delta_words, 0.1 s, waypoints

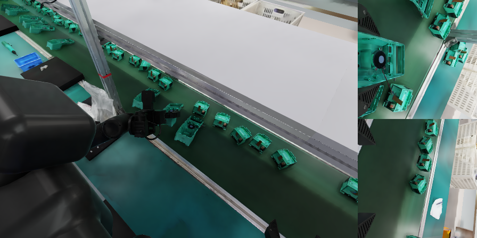R 337 621 87, 30 56 77, 94 -1 -35, 108. L -45 685 583, 34 63 69, 94 -24 -24, 80. Camera 764, 0 78 62, 100 0 0

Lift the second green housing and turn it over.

L right 20 up 10 near 20 tipnear 9 cw 1 tipright 8 close 41
